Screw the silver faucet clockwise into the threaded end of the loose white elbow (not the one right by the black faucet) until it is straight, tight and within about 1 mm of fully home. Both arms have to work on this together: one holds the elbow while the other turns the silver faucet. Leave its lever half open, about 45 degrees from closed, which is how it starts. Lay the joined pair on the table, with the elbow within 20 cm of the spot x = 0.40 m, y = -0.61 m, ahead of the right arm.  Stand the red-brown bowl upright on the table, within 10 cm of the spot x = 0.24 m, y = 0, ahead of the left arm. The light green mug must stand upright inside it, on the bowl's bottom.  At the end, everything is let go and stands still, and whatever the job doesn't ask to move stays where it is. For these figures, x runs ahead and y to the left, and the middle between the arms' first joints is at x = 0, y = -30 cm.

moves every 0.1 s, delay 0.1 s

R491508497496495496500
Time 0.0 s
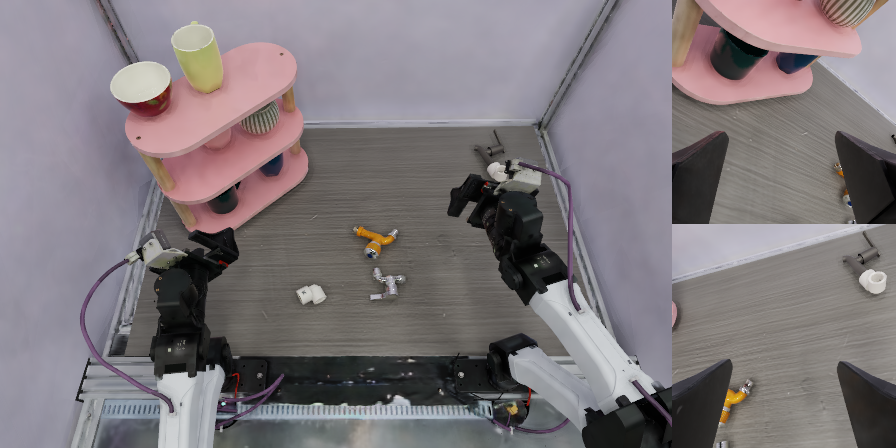C558 R573684378500527596596525492087 L436693359489513598578440517087

R482516494492489492500
R474523491488484487500 L507506499495505504500
R470526490487481485500 L514513498491510508500
R471523489487479484500 L520518496487514513500
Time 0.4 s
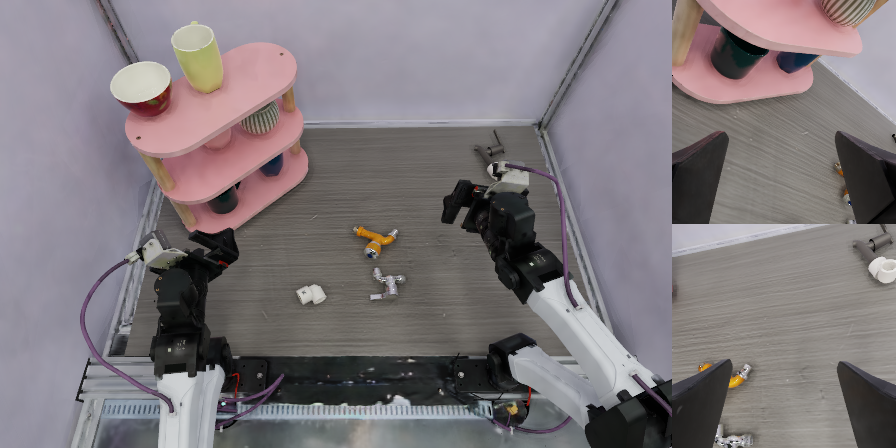C558 R568691376492538592599517501087 L436694359490516598579441518087

R472516489488479484500 L524518494485518515500
R473511489489478484500 L524513492486519517500
R473509489490478485500 L521508492487519517500
R475510488490477485500 L520505491488521517500
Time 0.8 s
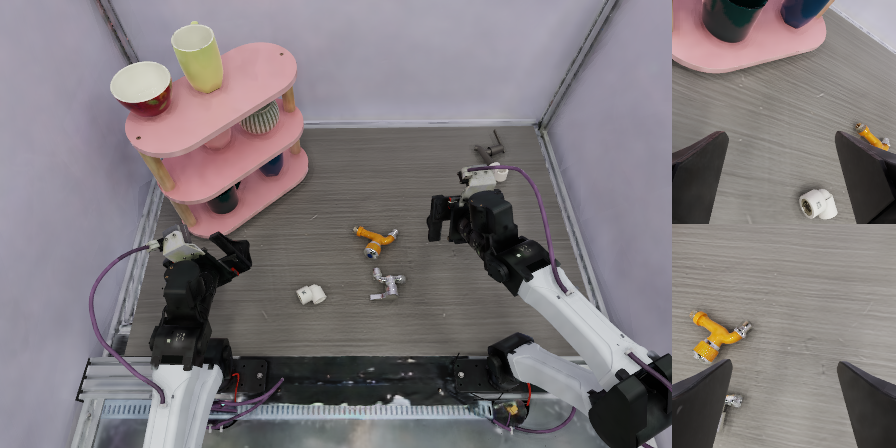C558 R560699372481553583598504520087 L443702357503533595588455512087

R477511488489477486500 L519506491488521517500
R478510488489477486500 L518506490488522517500
R478510488489477486500 L519505490488523517500
R478511488489476486500 L518504491489523517500
